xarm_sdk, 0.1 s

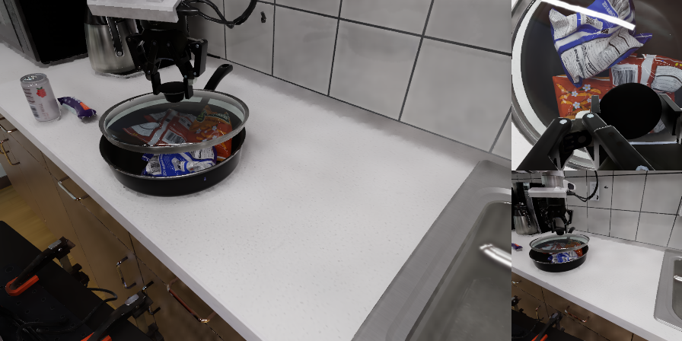R 476 37 147, -3 -3 -100, -32 95 -1, 59. Camera 57 -428 427, 66 45 -60, 56 -83 1
arm.set_servo_cartesian([475.6, 37.2, 147.3, -179.2, -2.1, -161.4])
arm.set_gripper_position(573)

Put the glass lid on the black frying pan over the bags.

arm.set_servo_cartesian([467.2, 38.4, 154.2, -180.2, -0.4, -160.4])
arm.set_gripper_position(187)
